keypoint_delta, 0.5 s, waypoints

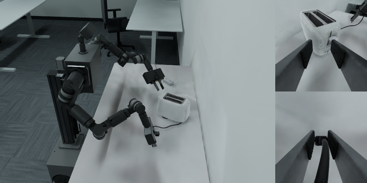R 108 1194 1150, 31 95 0, 3 -1 -100, 24. L 178 1091 1639, 42 54 -73, -86 -1 -51, 37. Camera 1262, 0 56 83, 100 0 0

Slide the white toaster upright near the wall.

R500500500501500475499500524 L501552499504499502496499498
